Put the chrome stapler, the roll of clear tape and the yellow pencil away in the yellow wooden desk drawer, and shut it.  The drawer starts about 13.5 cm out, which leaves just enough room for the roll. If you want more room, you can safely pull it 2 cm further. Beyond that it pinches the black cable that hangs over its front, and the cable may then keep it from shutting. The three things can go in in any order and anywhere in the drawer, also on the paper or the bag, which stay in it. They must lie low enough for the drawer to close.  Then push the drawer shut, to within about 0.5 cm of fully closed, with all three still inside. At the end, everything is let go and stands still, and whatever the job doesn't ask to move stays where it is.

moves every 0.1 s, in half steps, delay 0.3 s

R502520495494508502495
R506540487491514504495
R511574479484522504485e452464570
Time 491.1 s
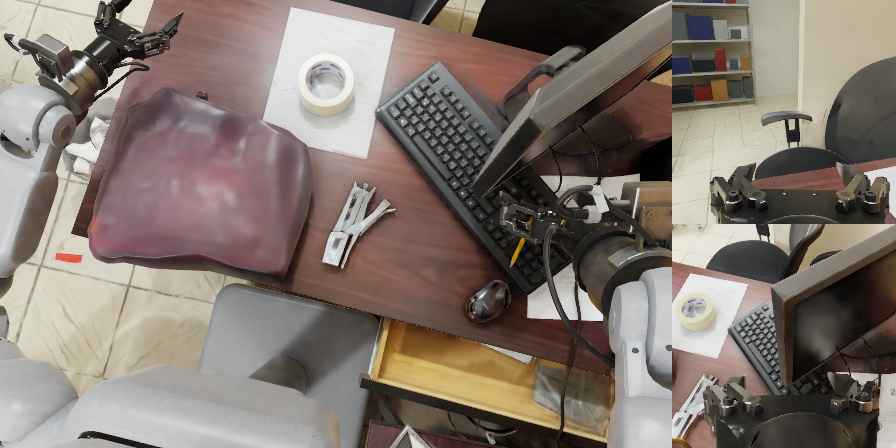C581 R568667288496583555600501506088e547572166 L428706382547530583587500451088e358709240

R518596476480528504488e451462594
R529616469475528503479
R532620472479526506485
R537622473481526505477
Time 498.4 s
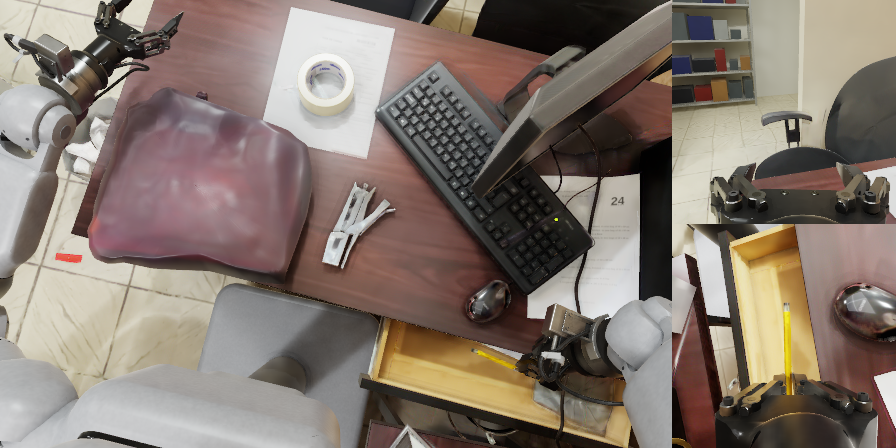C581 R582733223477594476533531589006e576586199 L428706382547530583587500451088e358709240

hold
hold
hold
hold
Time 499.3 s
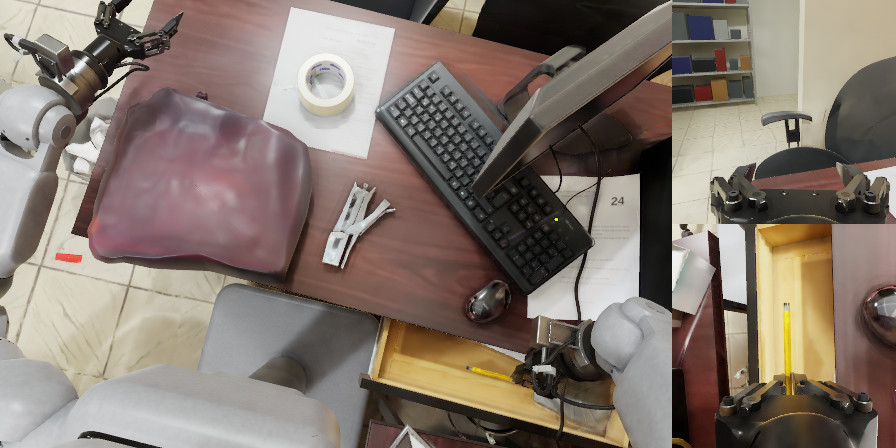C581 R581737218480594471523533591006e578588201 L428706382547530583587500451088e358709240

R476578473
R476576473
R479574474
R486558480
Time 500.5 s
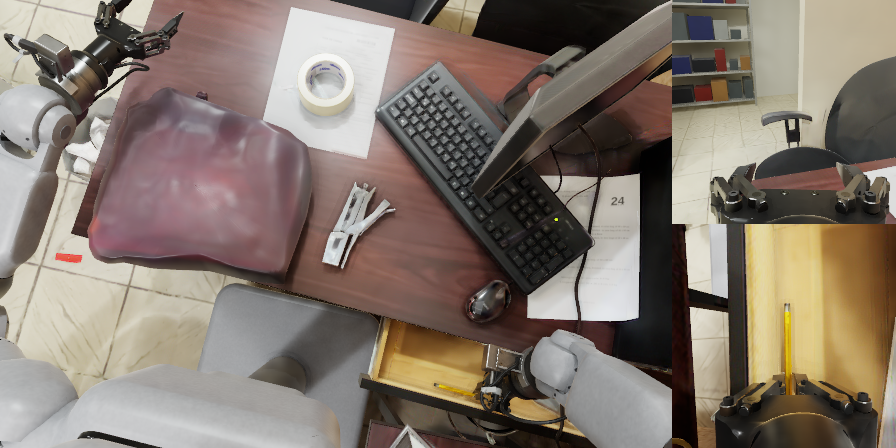C581 R573770207479593471523534591011e595613204 L428706382547530583587500451088e358709240

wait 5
R505480507
R510460513
R518426525
R521404531
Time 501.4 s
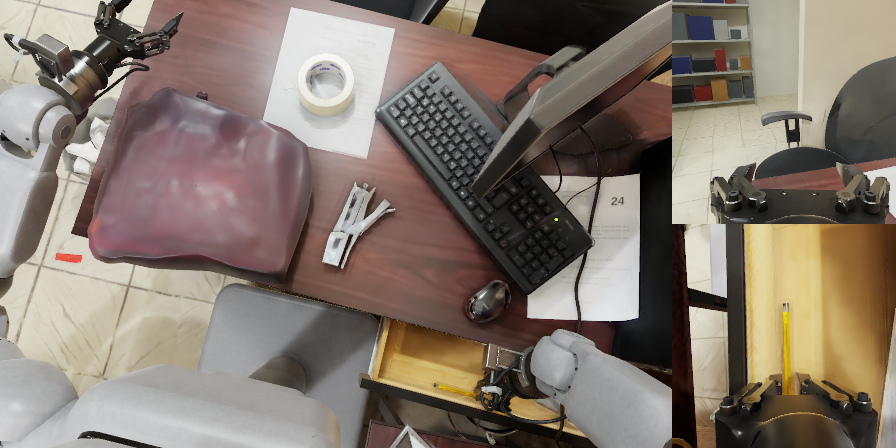C581 R573769207479593470523534591014e594611204 L428706382547530583587500451088e358709240

R528388538
R528382538
R504404554506502500500
R481428567509504501500
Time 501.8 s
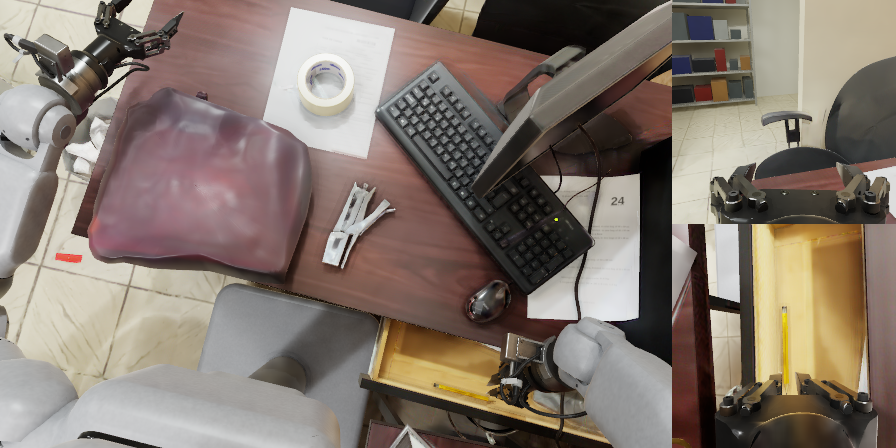C581 R576753212478593470523535591014e586598204 L428706382547530583587500451088e358709240

R444448582512506504500
R426464596517508504500
R413470596516508507506
R414468598515508505506
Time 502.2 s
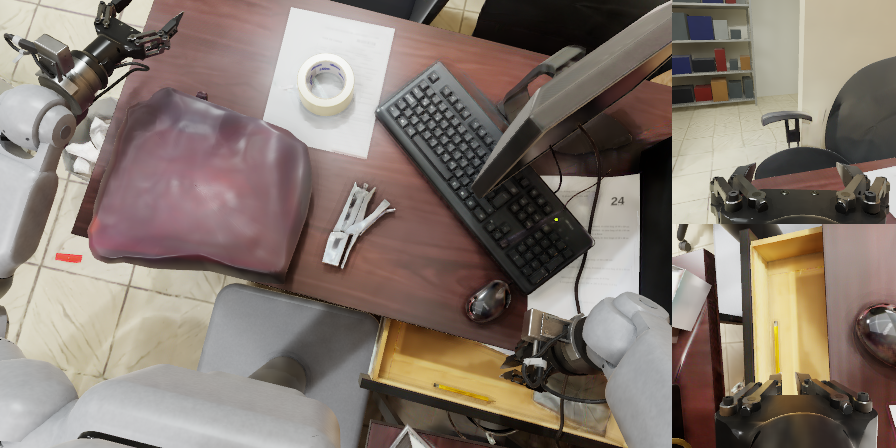C581 R575734225477594475526531592014e576586201 L428706382547530583587500451088e358709240

R417470599517508504507
R416472597517508504500
R418476599514508503505e489496532
R420480602512506504500e489498547
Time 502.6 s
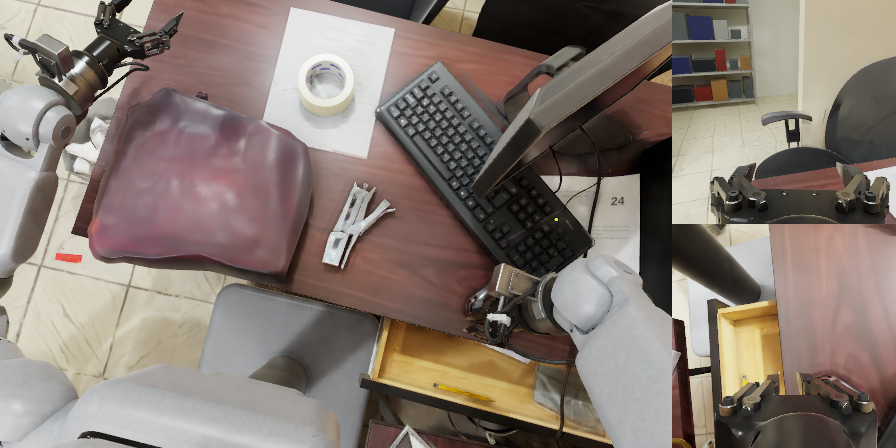C581 R558728245472595488532521592019e574584201 L428706382547530583587500451088e358709240

R423486605512506504505
R427490610512506502500
R430494611512504502505
R431496615512502502500
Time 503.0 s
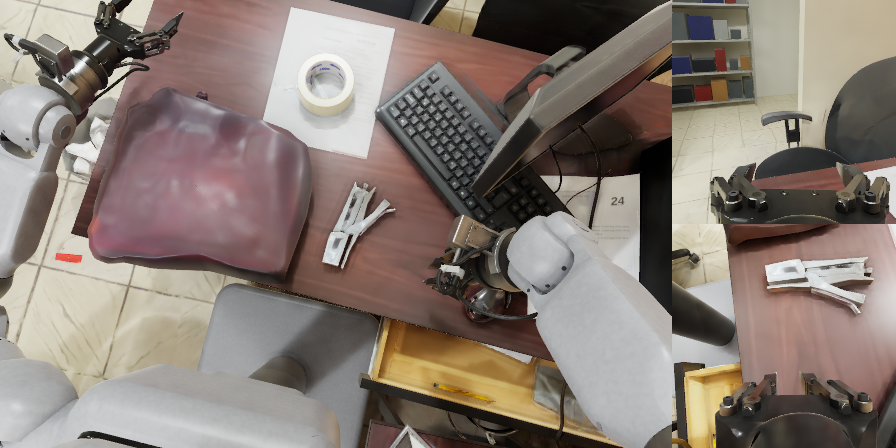C581 R540723267468595499538513592025e572584208 L428706382547530583587500451088e358709240

R436500615509504501500
R436502617507504502500
R437506619507502502505
R439508623509502501505
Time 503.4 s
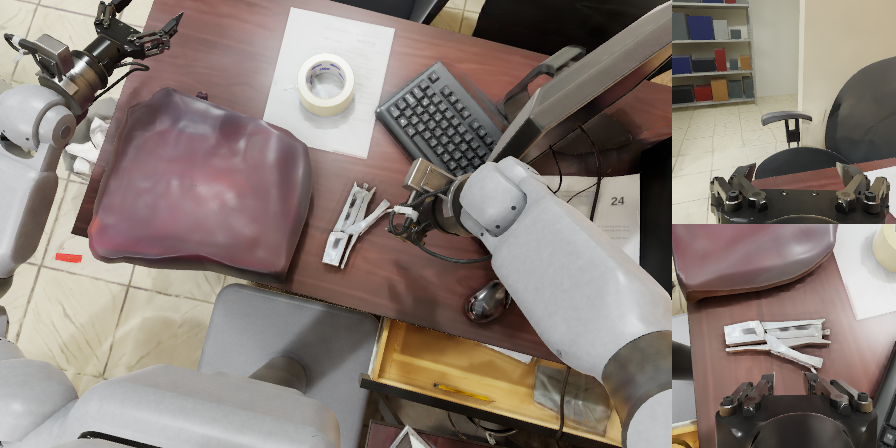C581 R526722290467594508541507591029e568586223 L428706382547530583587500451088e358709240

R441508624508502503506
R441510624508502503500
R445512623507502502505
R446512620507500502500
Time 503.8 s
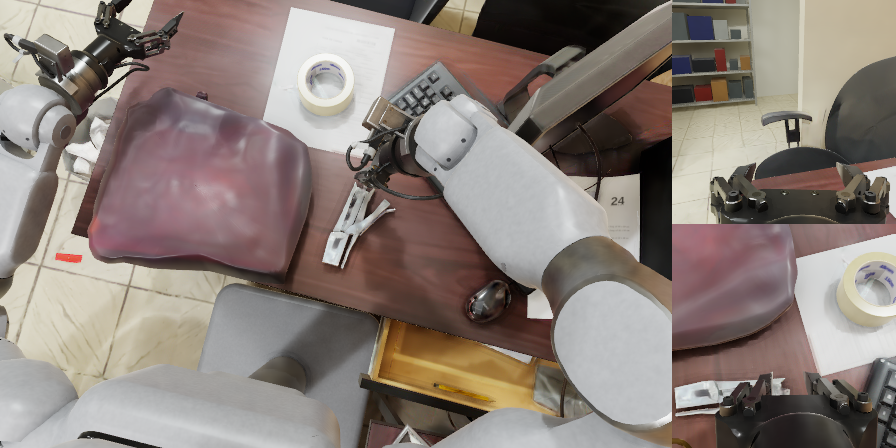C581 R512723314465593513543503590034e560592241 L428706382547530583587500451088e358709240

R460510600
R469508579
R481504550e505540524
R488500530503502501500e521534511
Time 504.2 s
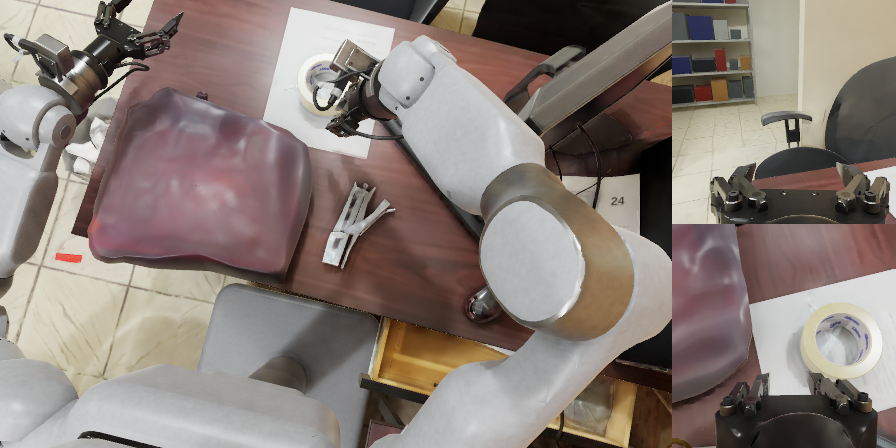C581 R500726337463592517543501590039e551601256 L428706382547530583587500451088e358709240

R495498515
R500500504
hold
hold
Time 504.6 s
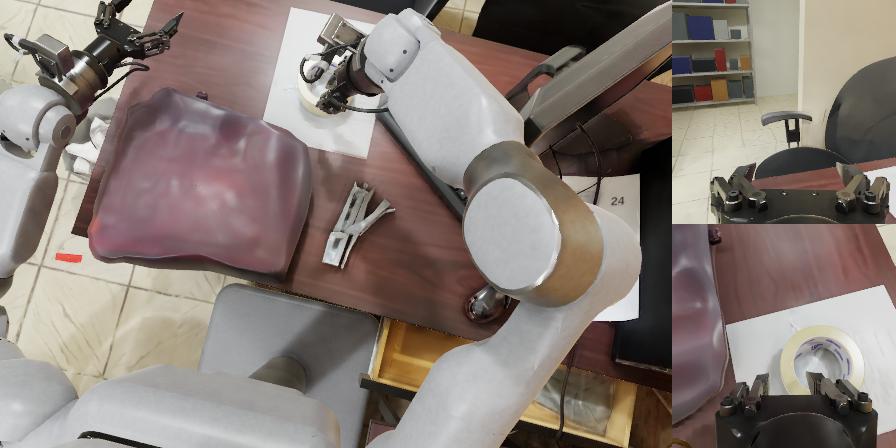C581 R496726346463591518544500590039e550608261 L428706382547530583587500451088e358709240

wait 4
R493518503
R485536506
R481544505
R481538507e507538517
R484530508e511538513
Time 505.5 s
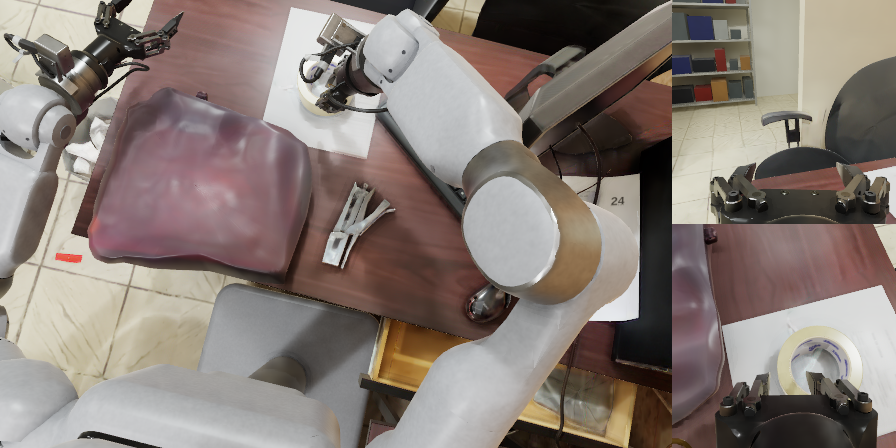C581 R496729347463591519544499590039e550610262 L428706382547530583587500451088e358709240

R486526508
R488524507
R490524506
R491512504500500500460e507520506
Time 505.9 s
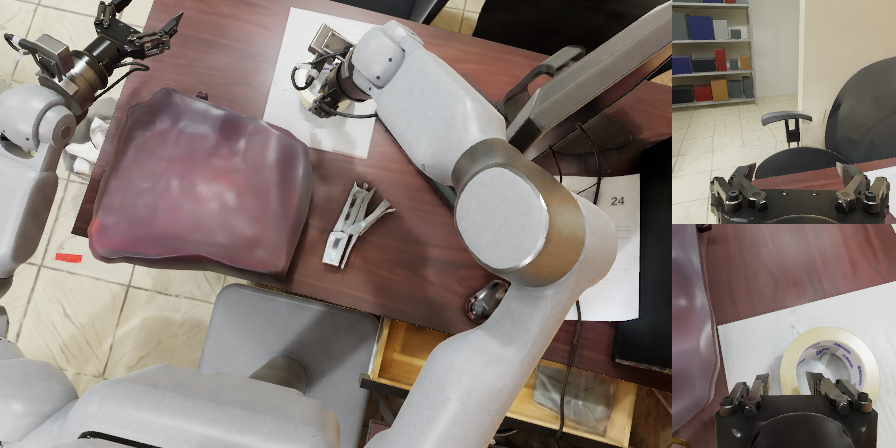C581 R493736348463591518544500590039e550617266 L428706382547530583587500451088e358709240

R497502503500500500460e509512501
R497498503501500502472
R498498501500500500481
R498498501500500500481
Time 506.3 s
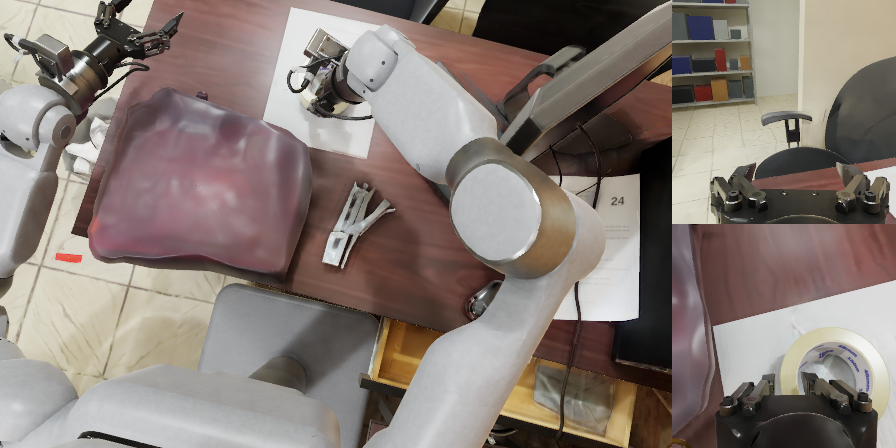C581 R491740348464591518544500590023e550620267 L428706382547530583587500451088e358709240

R498500501500500500481
R498500501
R500498500
R500498500
hold
R500478500
R500456500
R506436489502496499490
R514430471504492499490
R531454436505486496490
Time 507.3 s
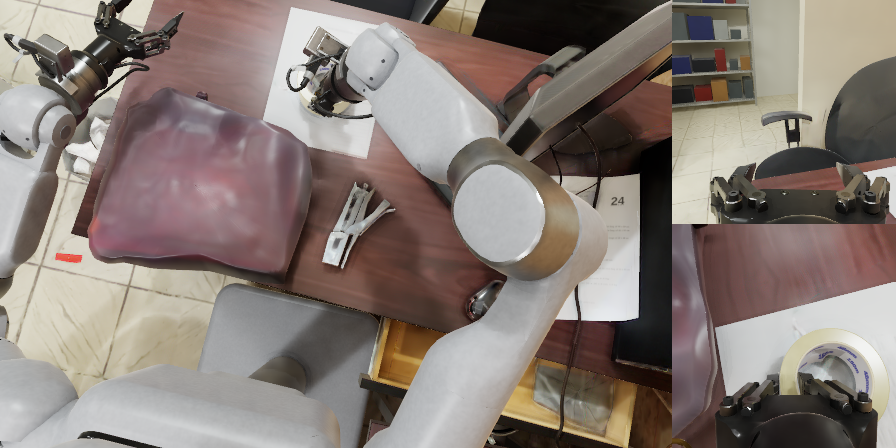C581 R491738348464591518544500590019e551619266 L428706382547530583587500451088e358709240

R543482408506480493490
R549504384505476491490
R549506378506474493490
R550508375504474494490
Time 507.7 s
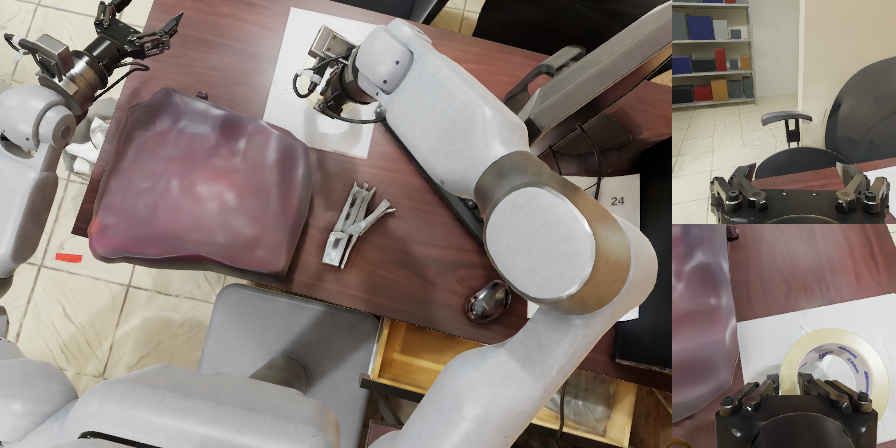C581 R496727340464592518537496593019e556609258 L428706382547530583587500451088e358709240

R550508375506474493490
R546506377506472498490
R545506375504472499490
R548508376502472499490
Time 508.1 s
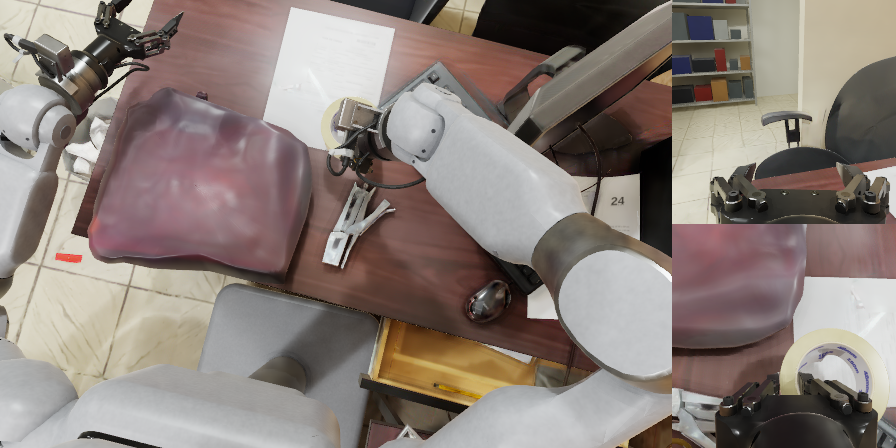C581 R507728317467593516519489598019e568601244 L428706382547530583587500451088e358709240

R546508377500470500490e532482419
R548508376498468501490e528486423
R547506378496468501490
R547508378494468502490
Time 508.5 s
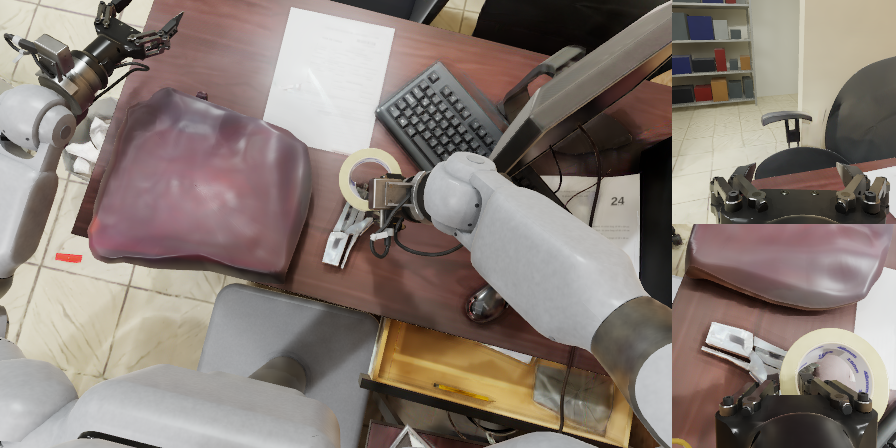C581 R518729292465593512497486599019e578597226 L428706382547530583587500451088e358709240

R546508381494468502490
R546508381494468502490
R546508381492466501490
R544508382492466501490e503494441
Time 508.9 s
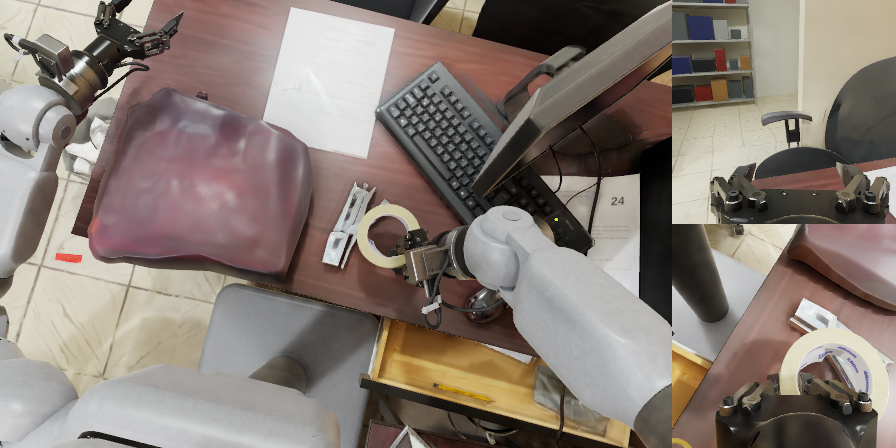C581 R529731267463593501472488595019e583596210 L428706382547530583587500451088e358709240

R545510384492466501490
R543510384491468499490
R542508389491468499490
R531506410492474501490
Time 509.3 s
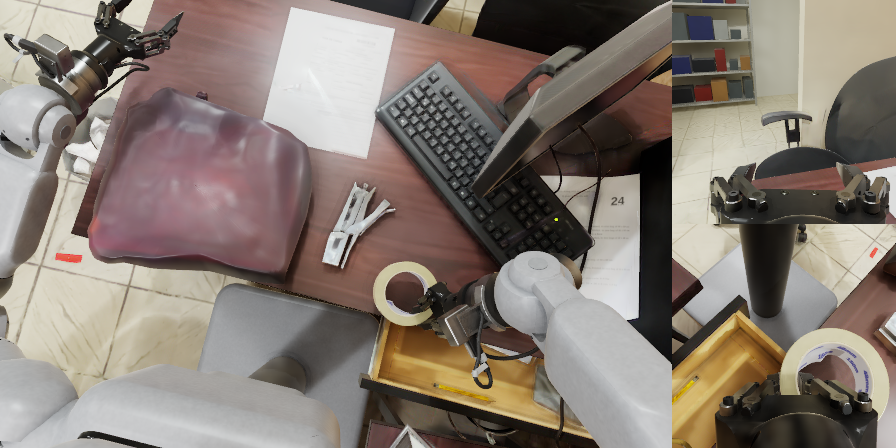C581 R539733243465593486448493585019e585596196 L428706382547530583587500451088e358709240

R522504431492480501490
R511502457496486500490
R505502474498494501490e505510481
R499502487e507510484
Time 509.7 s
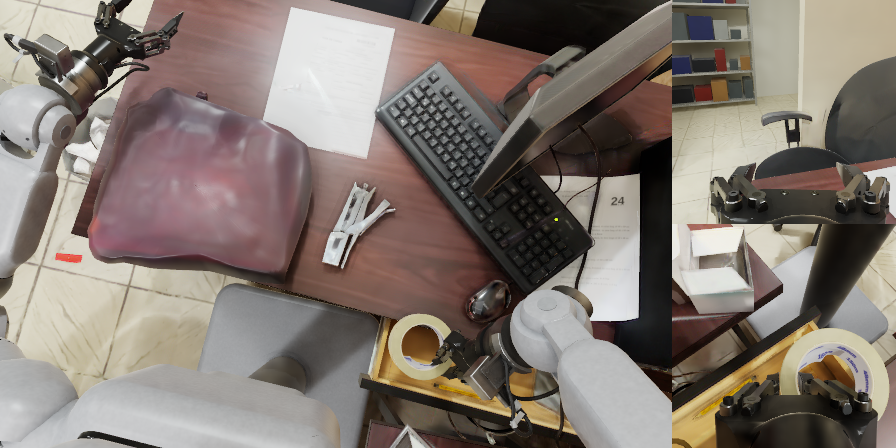C581 R548735223470592473431498572019e585595188 L428706382547530583587500451088e358709240

R498500494
hold
hold
hold
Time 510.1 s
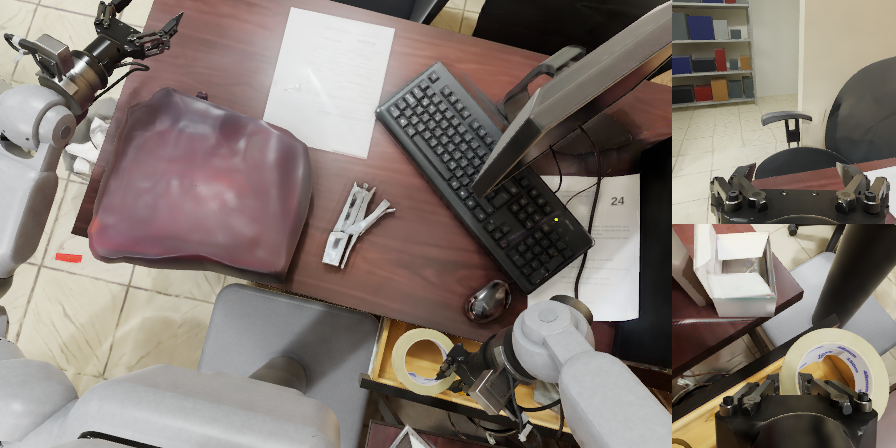C581 R549735218471591471428499569019e585596185 L428706382547530583587500451088e358709240

hold
hold
hold
hold
Re488482524
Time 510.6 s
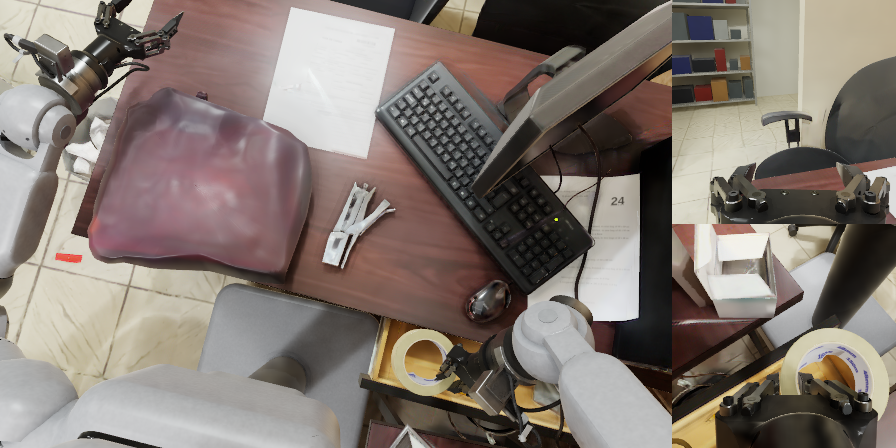C581 R549735218471591471428499569019e585595186 L428706382547530583587500451088e358709240

Re474466544
Re469464553
Re466464556
Re458460564
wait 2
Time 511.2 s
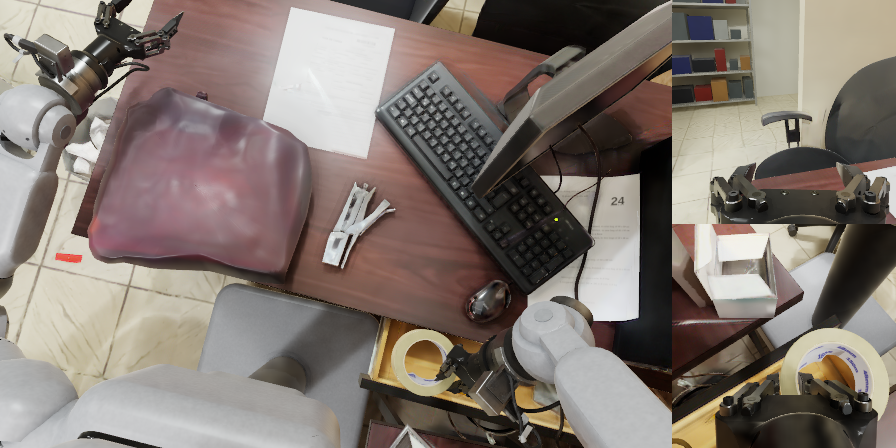C581 R549735218471591471428499569019e581591191 L428706382547530583587500451088e358709240

R497500503
hold
hold
hold
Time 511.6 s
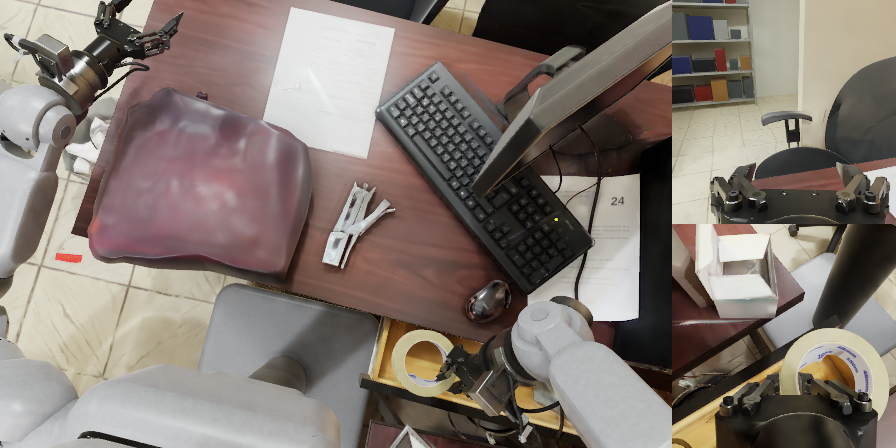C581 R549735218471591471428499569019e578587196 L428706382547530583587500451088e358709240

R500520500
R499540498
R497554497
R497560499
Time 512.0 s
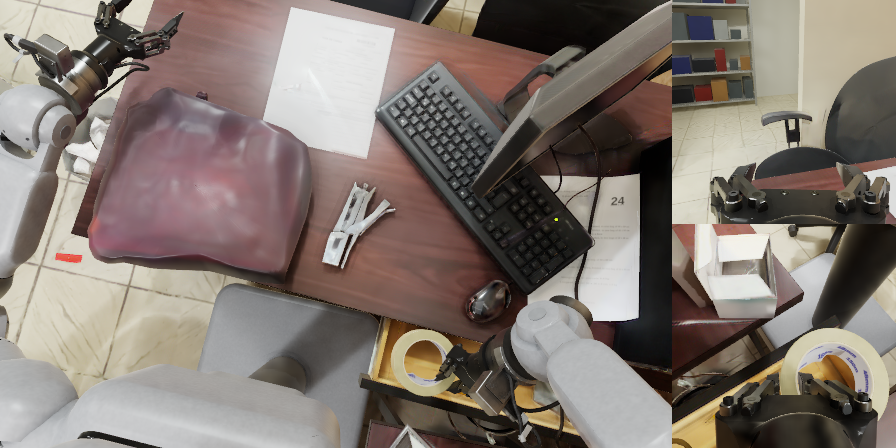C581 R549736218471591471428499569019e578587198 L428706382547530583587500451088e358709240

R500564500
R500564500
R500562500
R500562500e531560529
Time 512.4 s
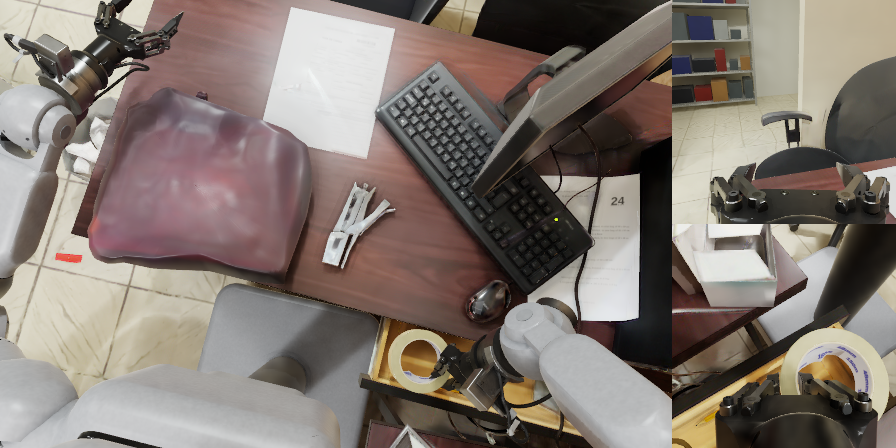C581 R548747217471591471428499569019e585597203 L428706382547530583587500451088e358709240

R500552500e524550527
R500542500
R501532502
R501528502
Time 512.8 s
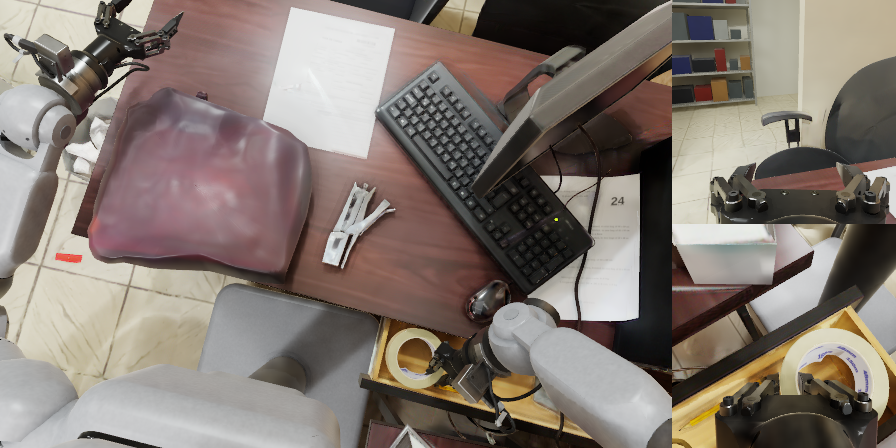C581 R549759217471591471428499569019e592609207 L428706382547530583587500451088e358709240

R501516502499500498514
R500504500499500498512
R500500500500500500510
hold
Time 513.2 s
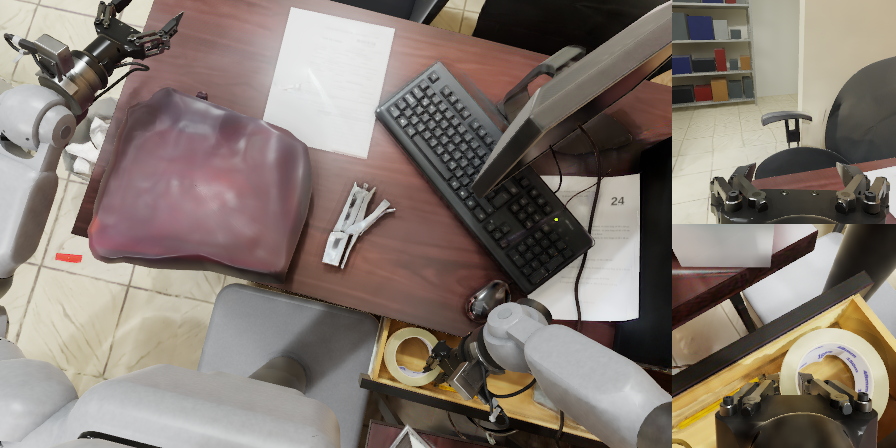C581 R548765217471591471428499569019e595615210 L428706382547530583587500451088e358709240

hold
hold
hold
hold
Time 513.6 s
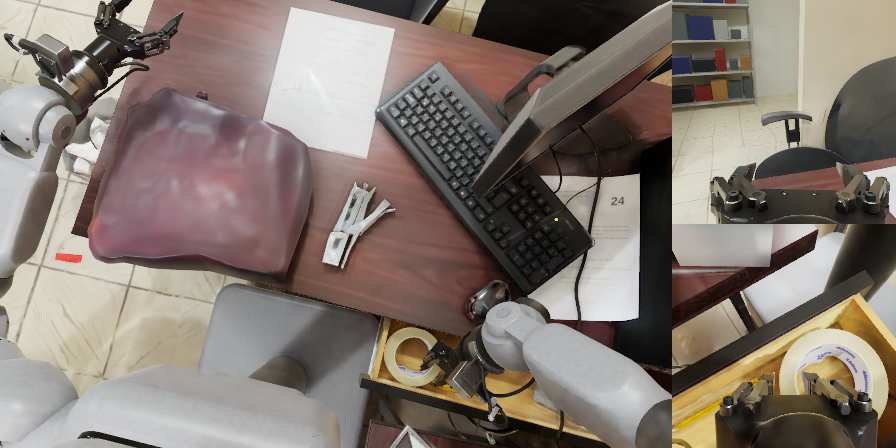C581 R548766217471591470428500569030e595614210 L428706382547530583587500451088e358709240

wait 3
R500478500
R500456500
R496422501
R496398500
R493392509
R490394513504498499500
R475426540507494497506
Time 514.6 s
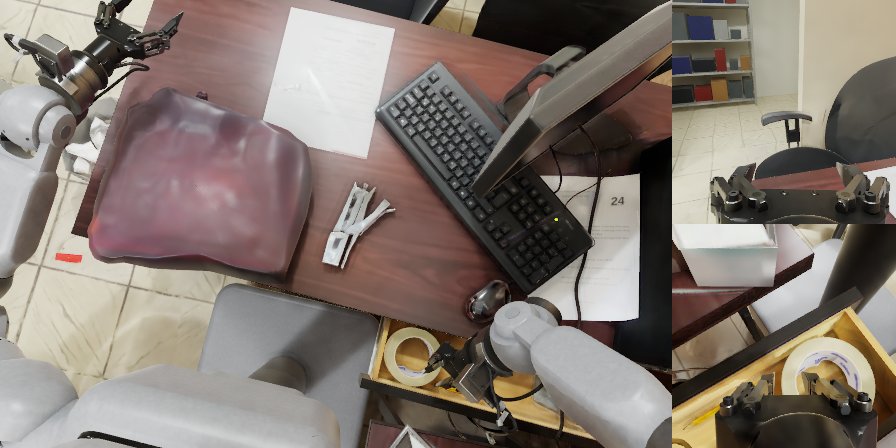C581 R549754217471591470428500569030e589604207 L428706382547530583587500451088e358709240

R459456565511494496506
R443478591515490494510
R433488604515486494507
R428490606516484492511
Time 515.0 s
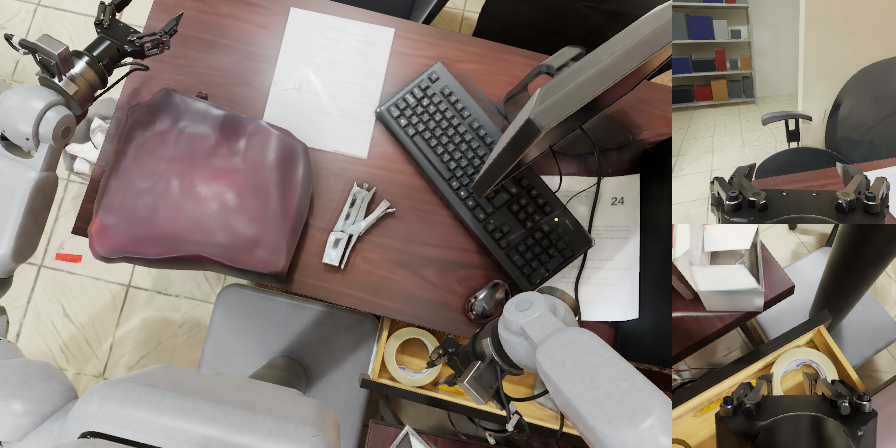C581 R545736224473593473427499568033e577587203 L428706382547530583587500451088e358709240

R432490611519484488508
R428492608520482486511
R426492608521480483508
R423492605523478482511
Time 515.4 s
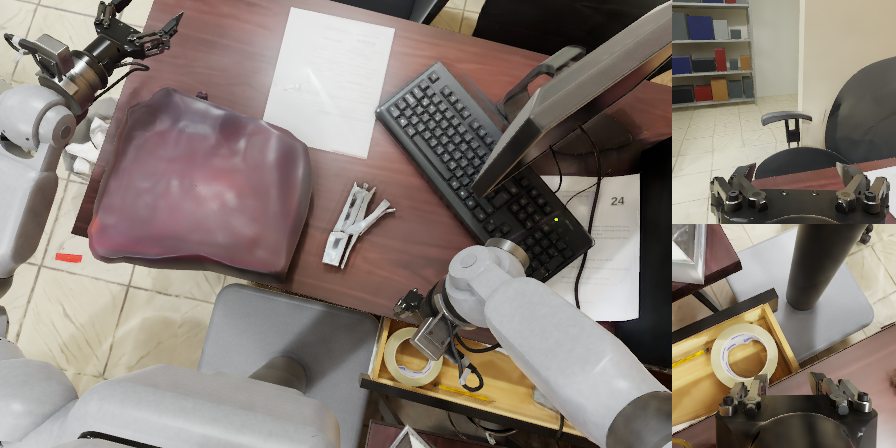C581 R532733246481597483421496561044e569584216 L428706382547530583587500451088e358709240

R423492605522478480507
R432494589521480481509
R441494579519484484506e461516550
R460496550513490490505e501524536
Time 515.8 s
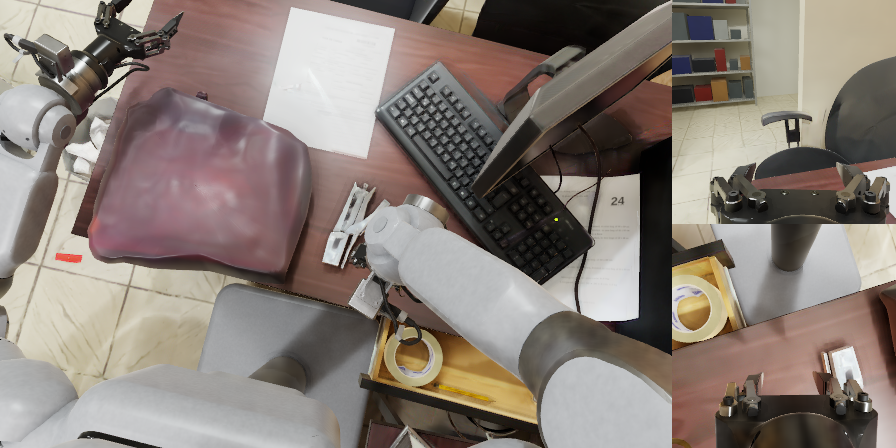C581 R518731268496600498413498549057e555581231 L428706382547530583587500451088e358709240

R467498532509492496500
R486498514
R495498504e509508507
Re514508503
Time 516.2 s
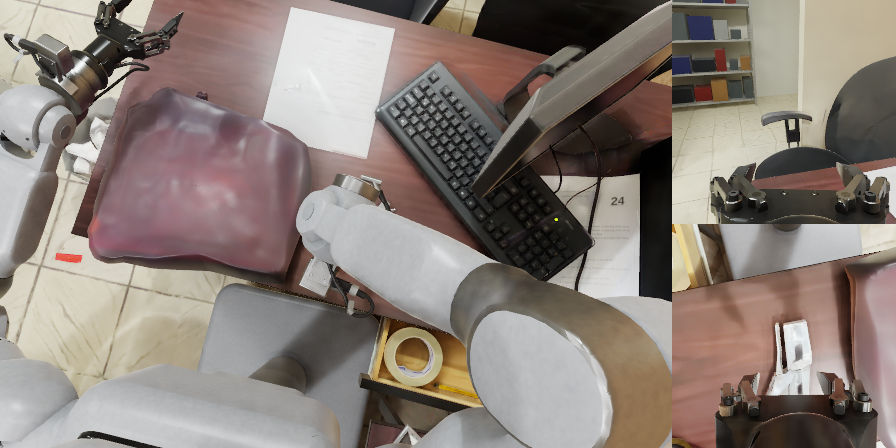C581 R508730282506599510408501540064e546583240 L428706382547530583587500451088e358709240

hold
hold
hold
R499518503
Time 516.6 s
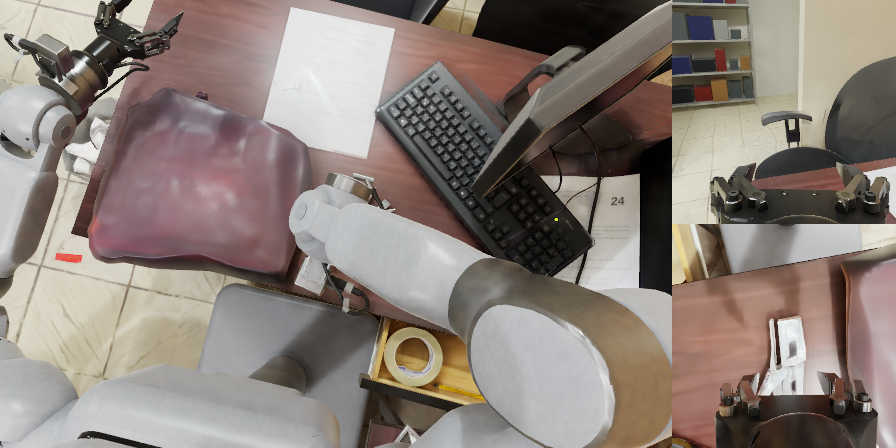C581 R507730284506599511408501539065e546584242 L428706382547530583587500451088e358709240

R500536504
R503542501e525546537
R504538500e537550535
R498534501
R499530503
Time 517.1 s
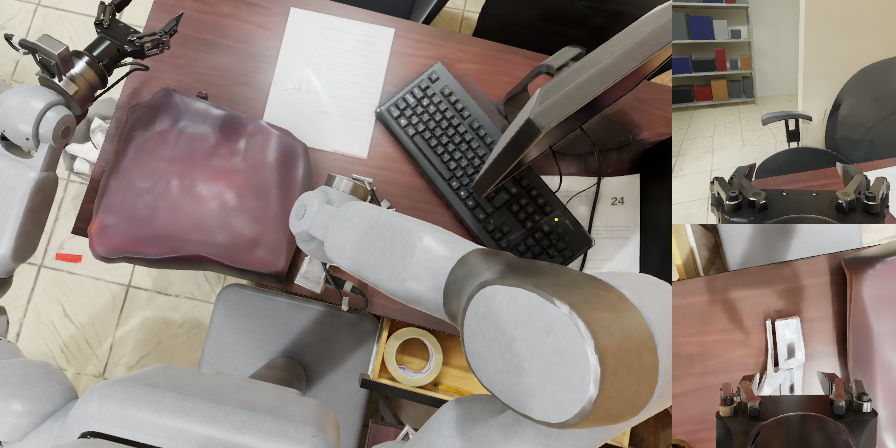C581 R507735284506599512408501539065e546587245 L428706382547530583587500451088e358709240

R501528504e520536522
R504526500e527540519
R499516498498502501460
R498504501498502501460
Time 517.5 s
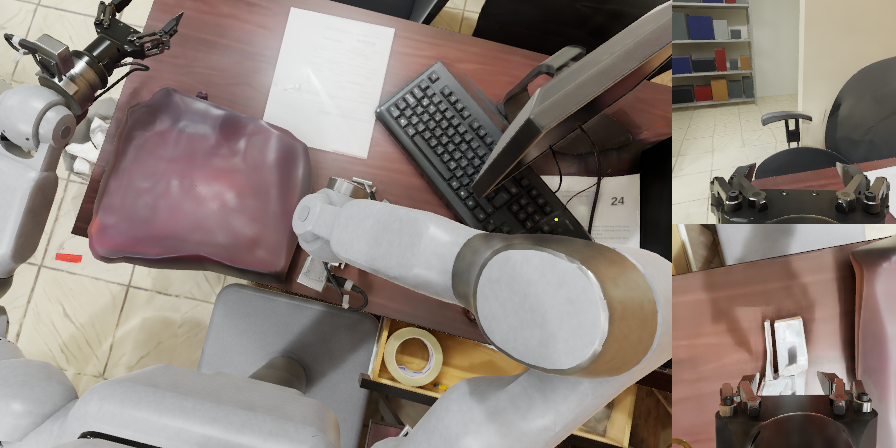C581 R507741285506599511408501539065e551594251 L428706382547530583587500451088e358709240

R498500501500500500460
R500500500500500500460
R499500498500500500460
R499500498500500500460
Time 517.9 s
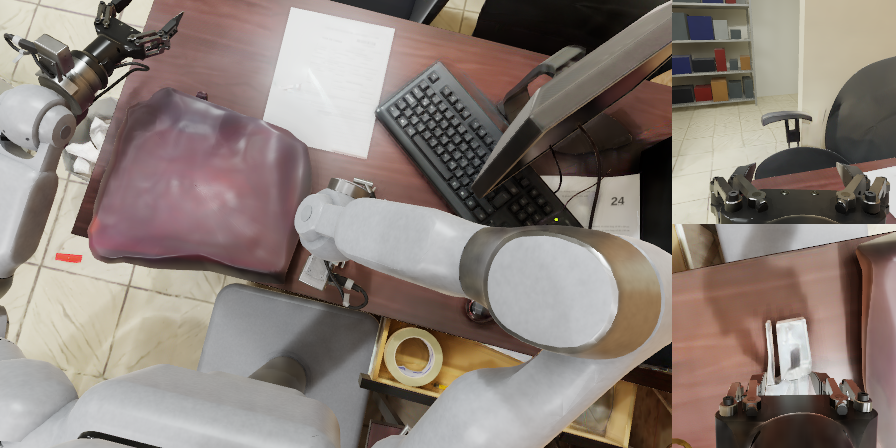C581 R508744285506599511408502539048e553598253 L428706382547530583587500451088e358709240

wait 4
R500478500
R500456500
R509434494502520495490
R518426480502540488490e512468459
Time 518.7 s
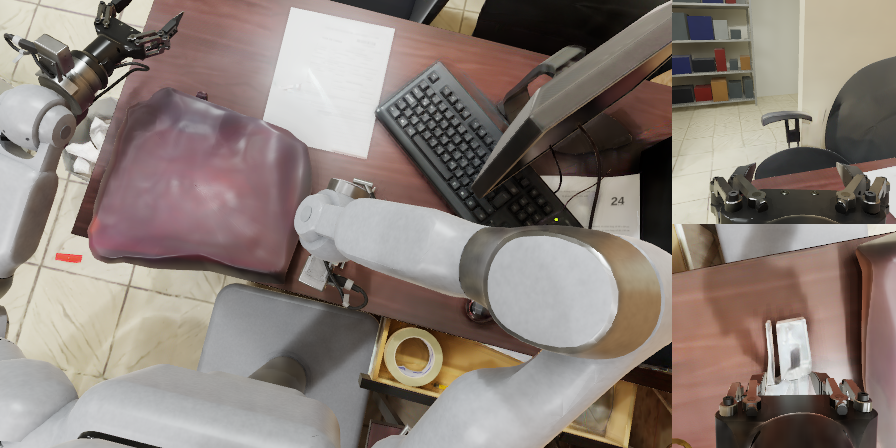C581 R507743285506599510408502539048e554598252 L428706382547530583587500451088e358709240

R521444472499550487490e506480476
R522466470497556488490
R526480468496558484490
R525486471496556484490
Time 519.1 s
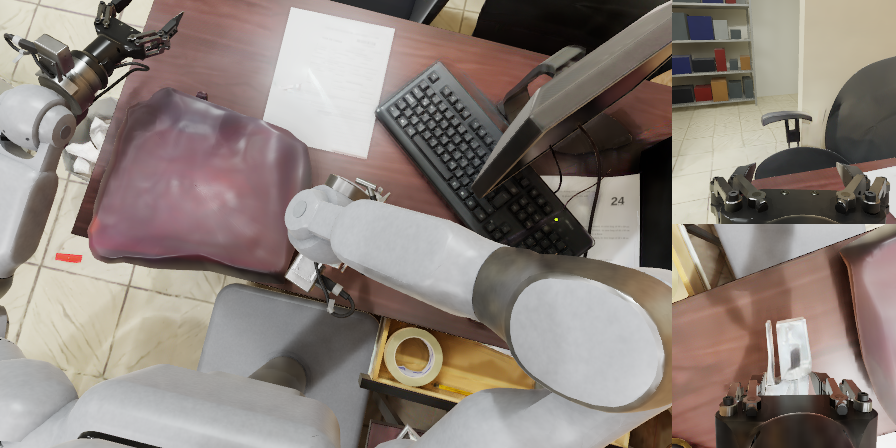C581 R510731281514599508418507557048e555592246 L428706382547530583587500451088e358709240

R538492459496556489490
R553496445494558491490
R575502423494552496490
R587506414497544499490e534470429
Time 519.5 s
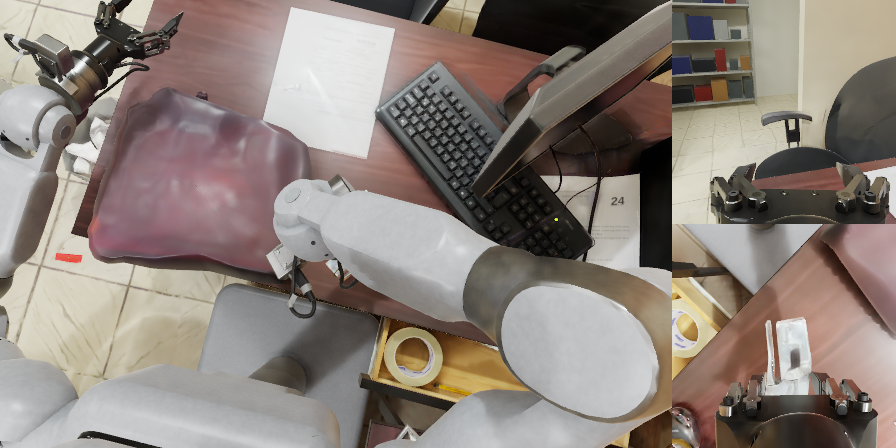C581 R516727273525597496451516586048e554590244 L428706382547530583587500451088e358709240

R592512406500534500490e528458412
R597510408503526501490
R592514406504520505490
R588516407504516505490e523472390
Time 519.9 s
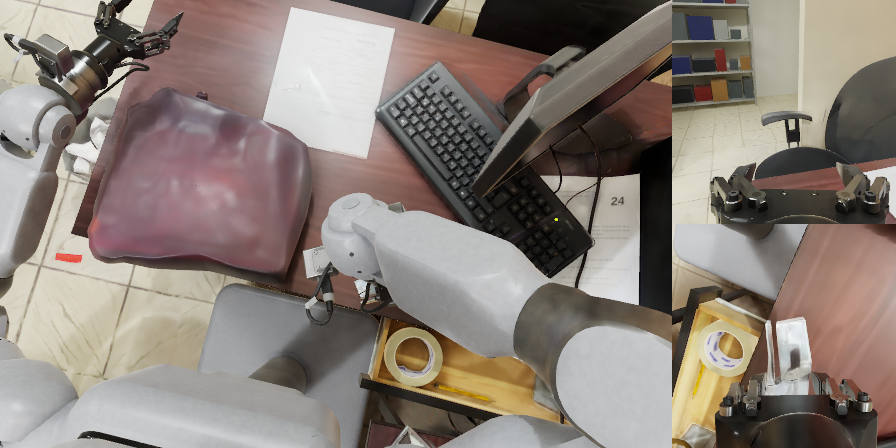C581 R532728258523596485484519597048e562588234 L428706382547530583587500451088e358709240

R588518406505514507490e498464391
R597516408508512503490
R588518412509510505490
R582518414507508506490
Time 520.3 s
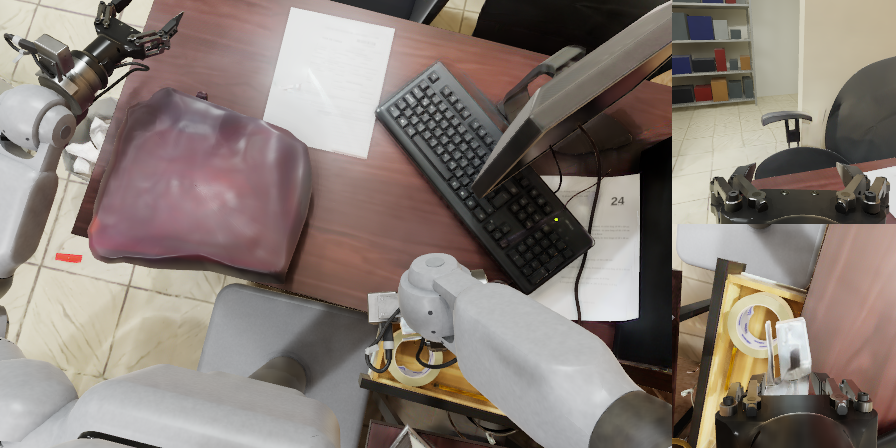C581 R551731240518597486496515599048e571584212 L428706382547530583587500451088e358709240

R567514431506508504490
R554510447505508502490
R537506468
R525502482
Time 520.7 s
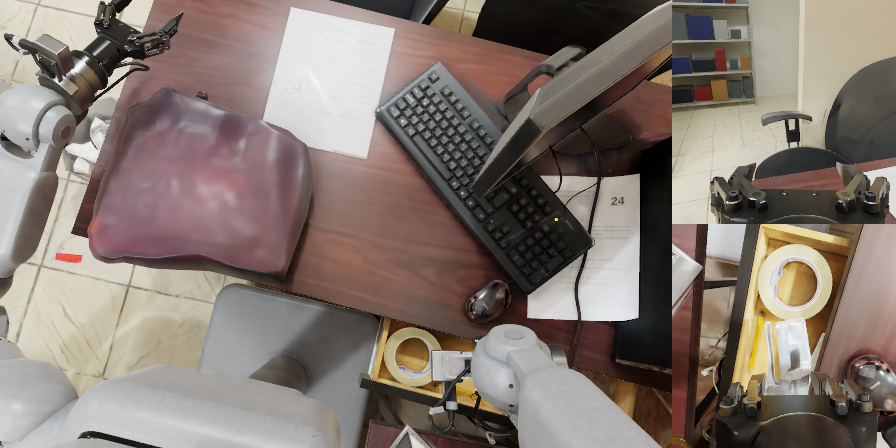C581 R568735223514599491500509600048e570580192 L428706382547530583587500451088e358709240

R510500494
R506498500
R504498500
R504500500
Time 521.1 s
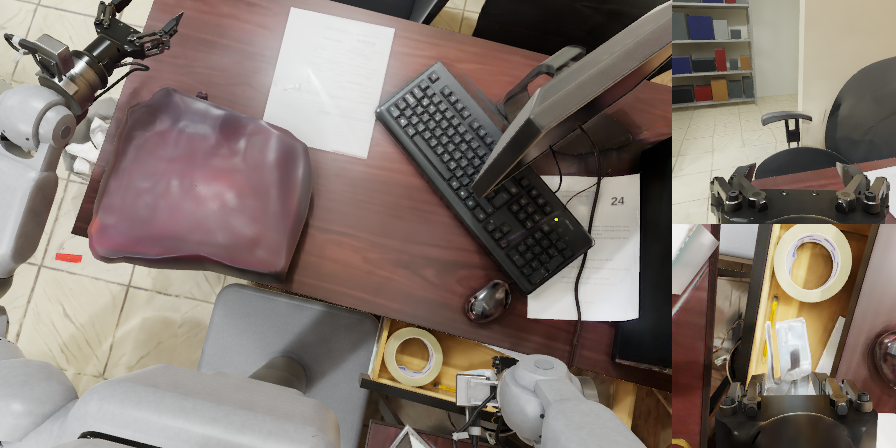C581 R574736217513599492503508600048e568579187 L428706382547530583587500451088e358709240

R504500500
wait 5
R500522500
R500546500
R496572500
R497586499
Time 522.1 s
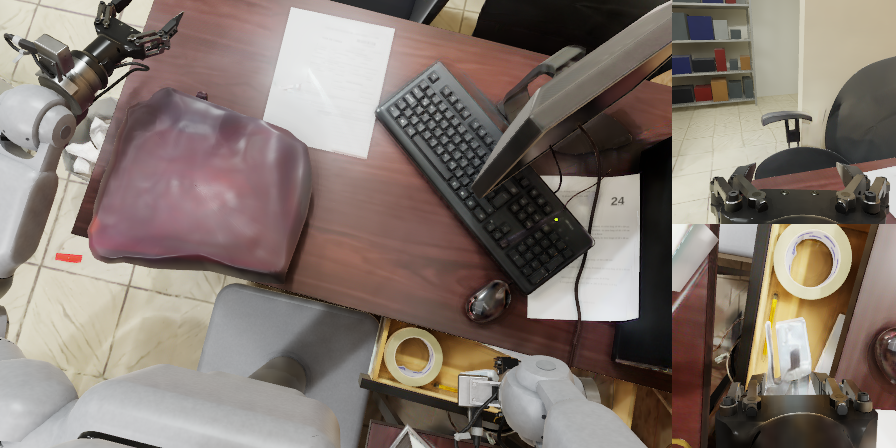C581 R575737217513599492503507600048e569580188 L428706382547530583587500451088e358709240

R497590497
R497590497
R497572499
R497554499
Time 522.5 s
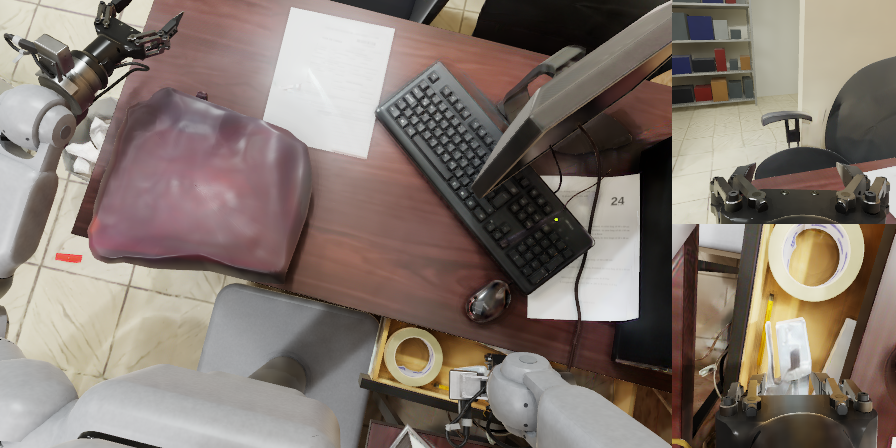C581 R575752217513599493503507600048e583593195 L428706382547530583587500451088e358709240

R501538502
R500530500
R500514500501500502514
R498504501501500502506
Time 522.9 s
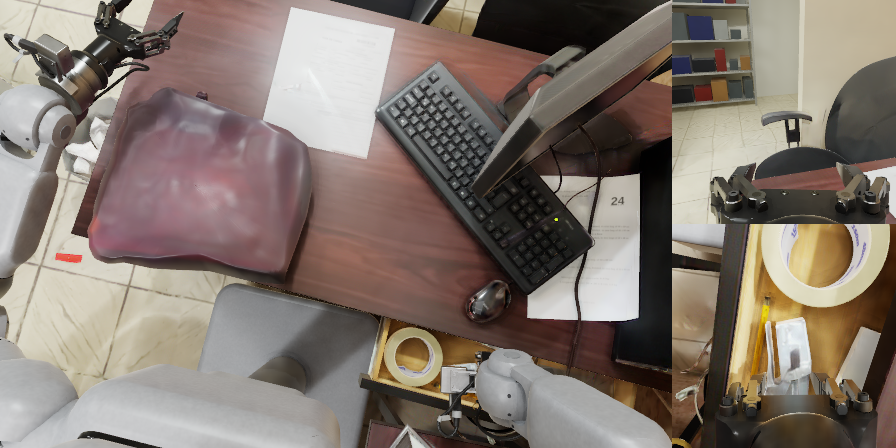C581 R575766217513599492503507600048e594609198 L428706382547530583587500451088e358709240

hold
hold
hold
hold
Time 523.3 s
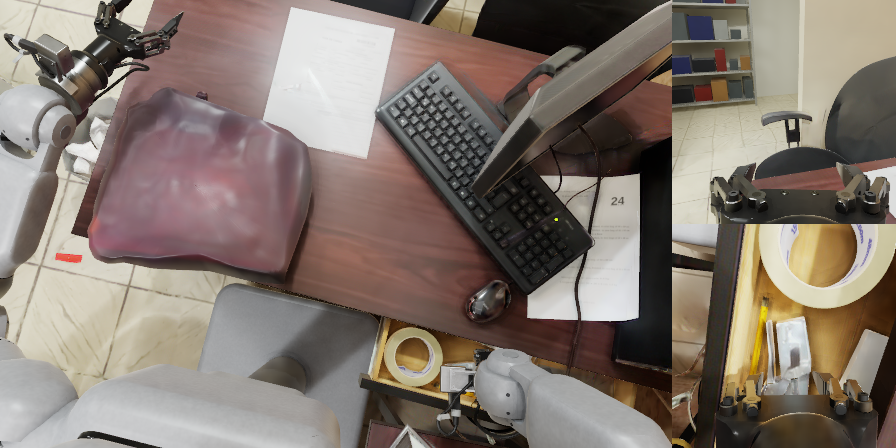C581 R575768217512599493503507600055e595612198 L428706382547530583587500451088e358709240

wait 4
R499476498
R499452498
R497424499
R497406497501498502500
R480424482498480512487
